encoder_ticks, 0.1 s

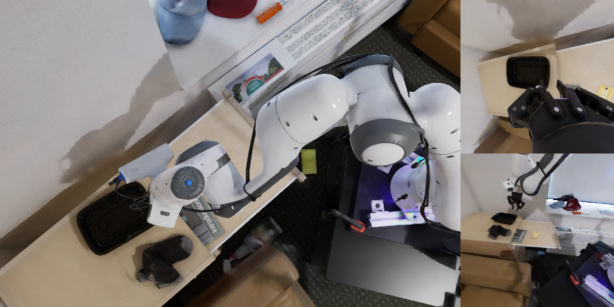R joints -18 46 35 -100 -52 154 -87, 719 192 149, 37 9 -93, -66 -68 -33, 35. Camera 484 232 1409, 4 -16 -99, -97 -23 0
1843,2570,2447,908,1451,3802,1057,35

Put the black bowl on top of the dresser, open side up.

1837,2565,2452,900,1454,3797,1055,36
